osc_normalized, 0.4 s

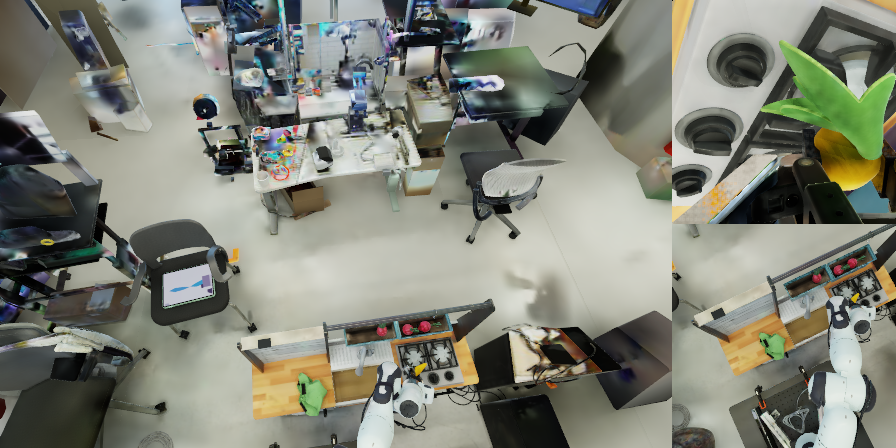R 582 -527 110, 43 -34 -84, 84 49 24, 27. Camera 420 -136 1851, 50 -5 -86, -9 -100 0

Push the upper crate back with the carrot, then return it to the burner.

[0.262, 0.018, -0.216, -0.047, -0.083, 0.041, 1.00]
